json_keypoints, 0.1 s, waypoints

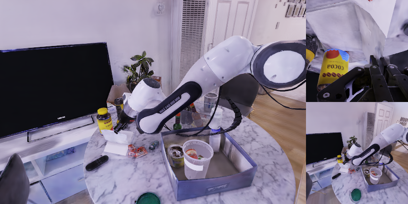R 833 300 117, 54 24 -81, -42 91 -1, 8. Camera 238 598 591, 66 -61 -45, -69 -72 -3
{"arm": {"points": [768.8, 271.1, 213.7, 839.3, 286.9, 116.8, 827.3, 312.7, 116.4]}}

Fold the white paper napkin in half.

{"arm": {"points": [769.2, 271.3, 215.0, 837.1, 291.0, 117.5, 828.7, 309.6, 117.5]}}
